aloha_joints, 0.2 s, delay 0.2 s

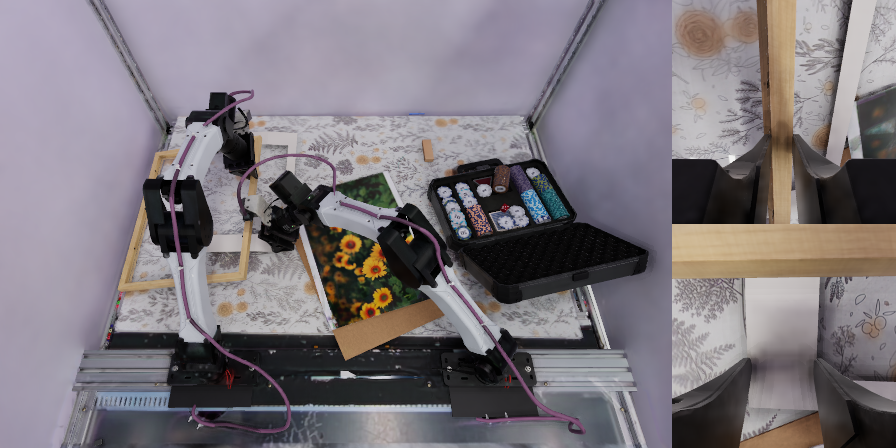R joints 51 142 116 -28 -27 -30, 320 191 19, -3 69 -73, 100 1 -3, 48. L joints -2 128 115 -56 10 -6, 488 258 91, 35 -19 -92, 1 -98 20, 16. Camera -176 8 954, 50 2 -86, 1 -100 -2
[-0.036, 2.241, 2.002, -0.973, 0.175, -0.113, 0.18, 0.885, 2.485, 2.023, -0.495, -0.473, -0.520, 0.55]

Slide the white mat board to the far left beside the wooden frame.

[-0.036, 2.241, 2.002, -0.973, 0.175, -0.113, 0.00, 0.896, 2.570, 2.179, -0.500, -0.470, -0.488, 0.50]
